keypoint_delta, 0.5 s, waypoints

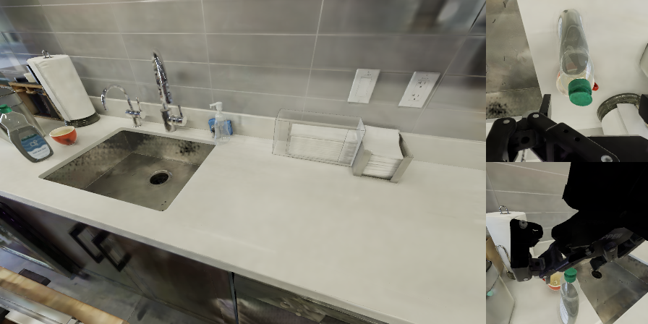R -867 224 648, 12 94 33, -91 -3 40, 89. Camera 482, -1 61 79, 100 2 0

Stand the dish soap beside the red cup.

R504474486504498497503504495
